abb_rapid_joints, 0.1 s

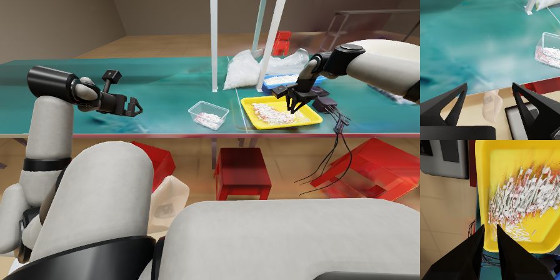R joints -55 60 -41 -100 -15 16 -92, 542 -285 96, 0 -1 -100, 99 15 0, 21. L joints -3 49 38 -132 36 87 -33, 520 381 132, 69 -15 -70, -21 -98 0, 89. Torso joints 438. Base. Camera 63 63 424, 69 0 -72, -1 -100 -2
T_ROB_R: MoveAbsJ [-55.0,59.7,-40.7,-100.1,-14.8,16.1,-92.0], vmax, fine, tool0;
T_ROB_R: g_MoveTo 21.4;
T_ROB_L: MoveAbsJ [-2.9,48.9,38.4,-132.2,36.5,87.1,-33.5], vmax, fine, tool0;
T_ROB_L: g_MoveTo 89.0;
Set_torso [437.8];
Set_base [0.0,0.0,0.0];

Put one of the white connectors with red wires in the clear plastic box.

T_ROB_R: g_MoveTo 21.9;
Set_base [9.8,2.4,0.0];
